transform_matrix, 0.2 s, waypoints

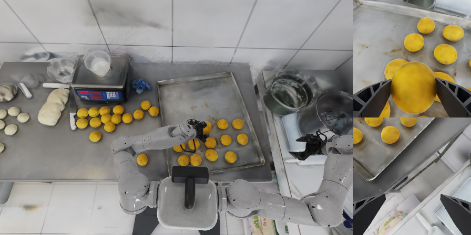R 284 -607 155, 27 34 -90, 79 -61 0, 88. L 374 -113 103, 36 -56 -75, -83 -56 1, 68. Camera -14 49 1135, 41 1 -91, 5 -100 1
right matrix: 0.549 0.791 0.269 0.284 0.713 -0.611 0.343 -0.607 0.436 0.004 -0.900 0.155; gripper: 0.088
left matrix: 0.423 -0.829 0.364 0.374 -0.614 -0.558 -0.557 -0.113 0.666 0.012 -0.746 0.103; gripper: 0.068

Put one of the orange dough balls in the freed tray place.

right matrix: 0.550 0.791 0.269 0.284 0.713 -0.612 0.343 -0.608 0.436 0.004 -0.900 0.155; gripper: 0.090
left matrix: 0.267 -0.934 0.236 0.345 -0.695 -0.356 -0.625 -0.178 0.668 0.003 -0.744 0.106; gripper: 0.065
